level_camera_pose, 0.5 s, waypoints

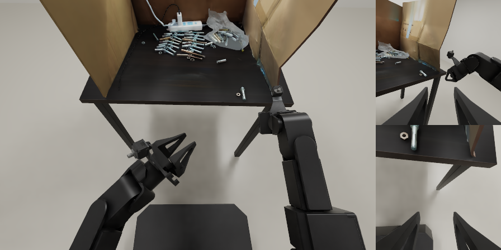R 279 496 304, 12 81 57, 99 -15 0, 45. L -2 375 169, 73 -11 68, 64 -24 -73, 35. Base. Camera 555, 0 87 50, 100 0 0
R570624326512581557599485500045 L500594292573489568564476427035 B500500500

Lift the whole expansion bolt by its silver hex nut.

R570624326512581557599485500046 B524508499
